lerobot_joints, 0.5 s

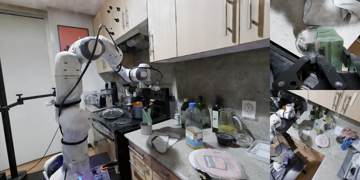R joints 21 2 1 -119 -2 120 -110, 513 201 208, 1 -2 -100, -74 -67 1, 36. Camera 30 -665 465, 41 91 -10, 91 -42 -7
{"j1.pos": 20.9, "j2.pos": 2.3, "j3.pos": 1.1, "j4.pos": -119.0, "j5.pos": -1.8, "j6.pos": 120.2, "j7.pos": -110.5, "grip.pos": 41}

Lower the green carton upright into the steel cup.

{"j1.pos": 22.2, "j2.pos": 6.9, "j3.pos": 2.7, "j4.pos": -113.8, "j5.pos": -0.3, "j6.pos": 119.3, "j7.pos": -108.7, "grip.pos": 41}
